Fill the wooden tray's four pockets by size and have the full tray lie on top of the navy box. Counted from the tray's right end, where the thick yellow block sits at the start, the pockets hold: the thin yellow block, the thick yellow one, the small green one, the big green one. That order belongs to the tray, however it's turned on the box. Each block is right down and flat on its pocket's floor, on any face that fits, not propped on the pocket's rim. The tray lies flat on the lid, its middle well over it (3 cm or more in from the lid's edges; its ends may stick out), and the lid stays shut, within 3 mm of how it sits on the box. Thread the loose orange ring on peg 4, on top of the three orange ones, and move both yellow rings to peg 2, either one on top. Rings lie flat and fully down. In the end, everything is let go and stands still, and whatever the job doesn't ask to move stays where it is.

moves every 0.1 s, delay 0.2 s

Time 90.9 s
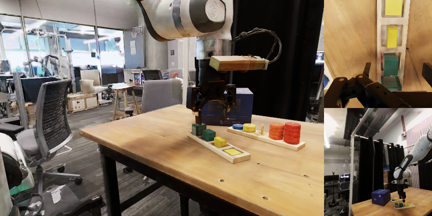C511 R533540387500600499407500462075e458415316

R500501502
hold
hold
hold
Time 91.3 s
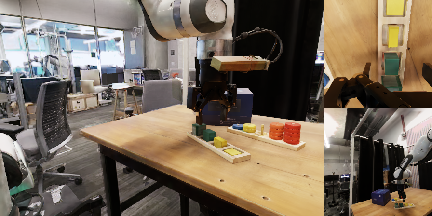C511 R533540387500600500408500462075e458415316

hold
R501506501
R502510502
R502522502
R501532501
R501535500
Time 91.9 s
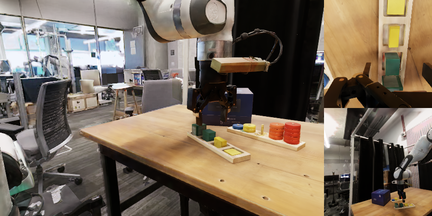C511 R533542387500600501408500462075e459415317

R500533499
R501524499
R501516499
R502508499
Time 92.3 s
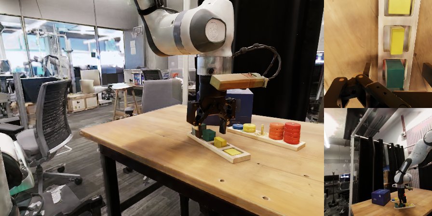C511 R532551388499600501408500462075e463417320

R502503498
R502501498
R502500498
R502500498
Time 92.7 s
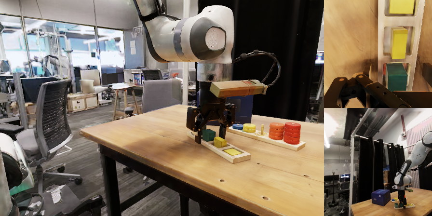C511 R532554388499600501408499462075e465418321

R502500498
R502500498
R502500498
R501500499
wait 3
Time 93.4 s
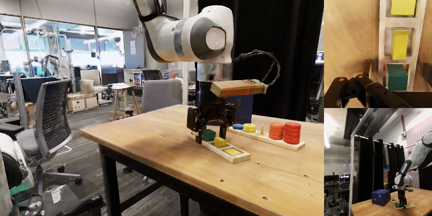C511 R533554387499600501408500461075e465418321

R500500500499501500460
R500500500499501500460
R500500500500500500460
R500500500500500500460
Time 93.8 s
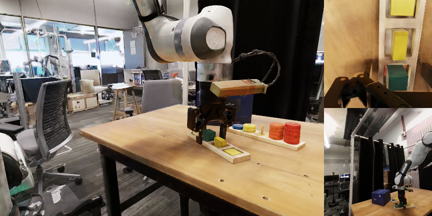C511 R533554387500600500408500462068e465418321

R500500500500500500460
R500500500500500500460
R500500500500500500460
R500500500500500500460
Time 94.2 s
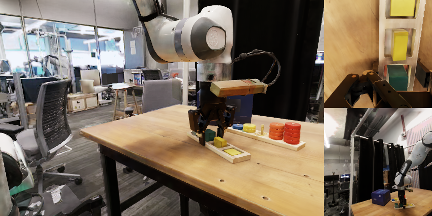C511 R533554387500600500408500462053e465418321

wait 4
R500496500
R500492500
R500479500
R499467501
R498448501500503501490
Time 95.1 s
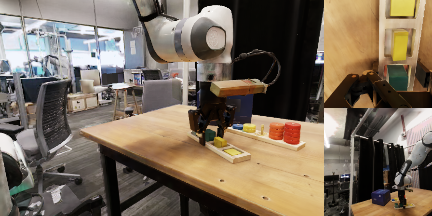C511 R533554387500600500408500462053e465418321

R497434500500506501490
R496422500500512501490
R494417500500516502490
R496423510500518502490
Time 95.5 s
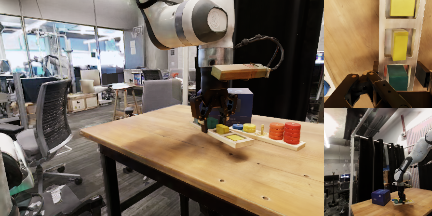C511 R535542387501600500406501465053e460416317

R499432520501517502490
R506450541501518503490
R513465558501519503490
R519481573500520504490
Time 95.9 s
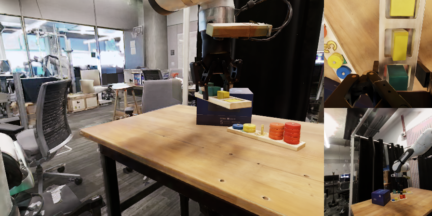C511 R536521390503600500402503482053e453413313

R525493581500521504490
R531501585499521504490
R534504585498521504490
R535503582498521504490
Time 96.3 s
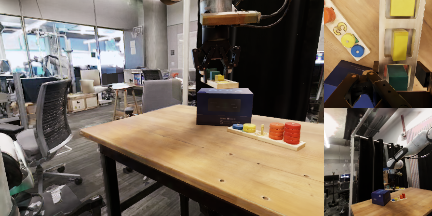C511 R540513408503600502400503503053e460417320

R534501580498520503490
R532501572498515502490
R529502564498511502490
R523507548499507502490
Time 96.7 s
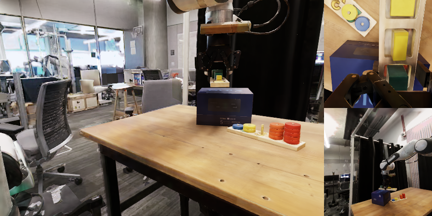C511 R548515431502600501403501523053e473428336

R519511535499504502490
R514514520
R509514510
R505511504
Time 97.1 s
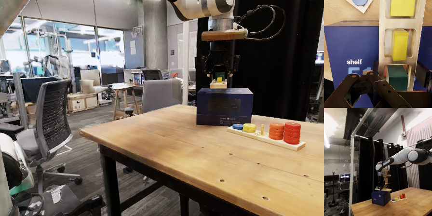C511 R553518444501600501404501530053e481440346

R503508502
R503503502
R503501502
R503501502
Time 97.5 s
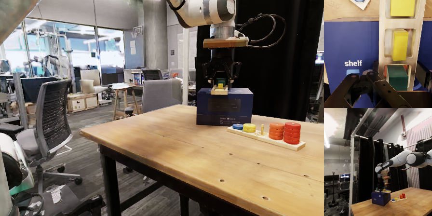C511 R555524446500600500405500530053e483444349

R503502502
R503502502
R503502502
R503502502
R503502502
R503502502
R503502502
R502502502
R501502501
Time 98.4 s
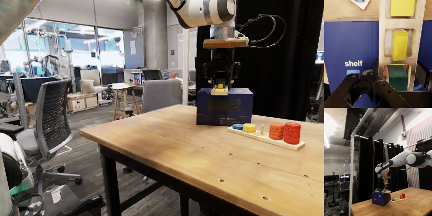C511 R555524446500600500405500531053e483445349

hold
hold
hold
hold
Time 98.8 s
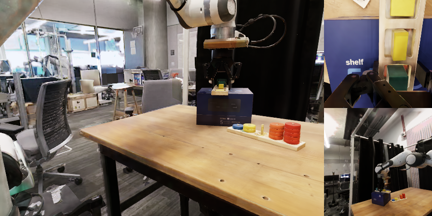C511 R556524446500600500405500531053e483445350

hold
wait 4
R499501500500500500521
R499501500500500500521
R499501500500500500521
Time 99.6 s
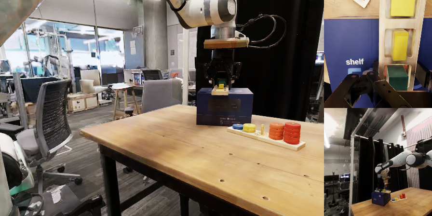C511 R556524447500600500405500531053e484446350

R499500500500500500515
R499495501501500500507
R498494501
R499493501
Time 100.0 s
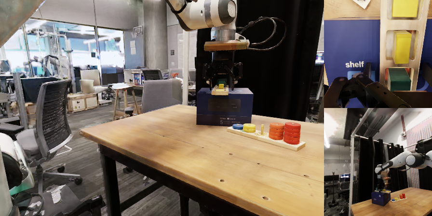C511 R556526446500600499405500531074e484446350

R499495500
R499496499
R498497498
R498498498
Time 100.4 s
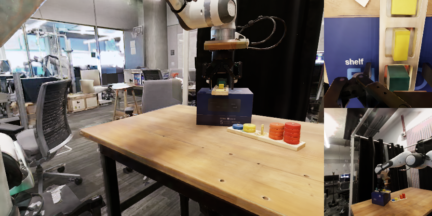C511 R556525447500600500405500530074e484446350

R498498498
R498500497
R498500497
R498497497
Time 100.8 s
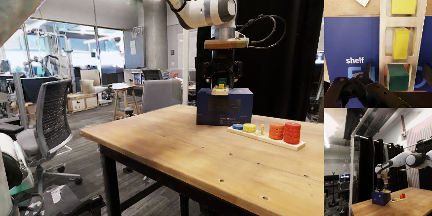C511 R556524447501600500405500530074e484446350

R498492498
R498478498
R497466498
R497456498
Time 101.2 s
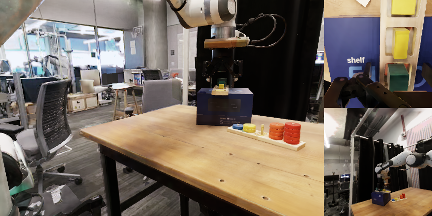C511 R556523447501600500405501531074e483445350

R498452499
R498461500
R499472501
R499486502
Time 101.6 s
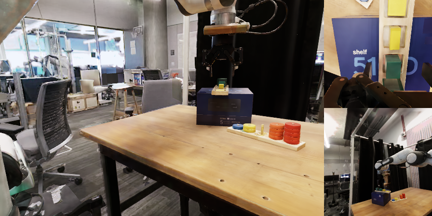C511 R556511446501600501405501531074e482443349

R499495502
R499500503
R499502503
R499502503
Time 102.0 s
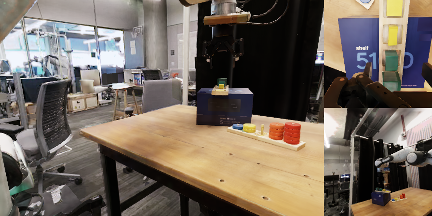C511 R556505446501600501405501531074e482443349

R499502503
R500501504
R501500505
R501500504
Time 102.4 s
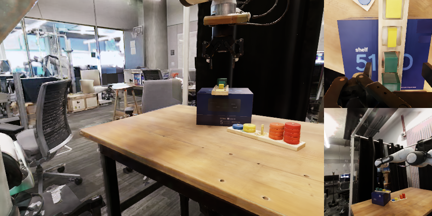C511 R555506445500600500405500531074e482443349

R501499503
hold
hold
hold
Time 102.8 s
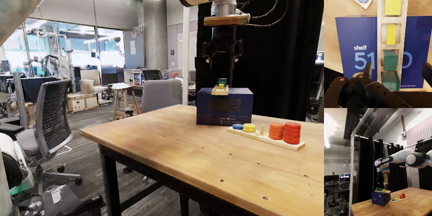C511 R555506447500600500405500531074e483445350

R500500498
R500500498
R500500498
R500500498
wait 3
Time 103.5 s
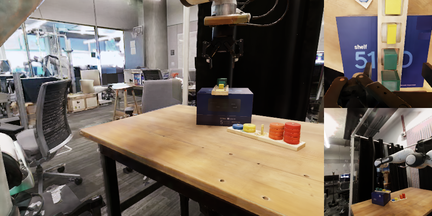C511 R556506447500600500405500531074e483446350

hold
hold
hold
hold
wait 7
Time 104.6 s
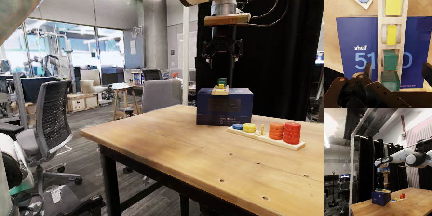C511 R555506446500600500405500531074e483445350

done
